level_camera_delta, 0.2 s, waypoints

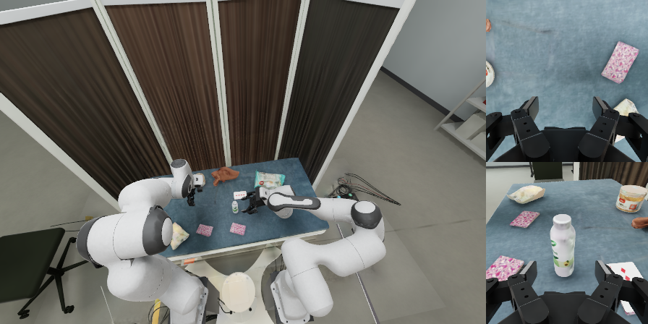R -13 1080 560, -87 49 -1, -1 0 100, 75. L -308 987 555, -1 100 0, 15 0 -99, 70. Camera 1151, -1 76 65, 100 1 0

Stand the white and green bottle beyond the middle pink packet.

R521496501500500499501 L500500500500500500501
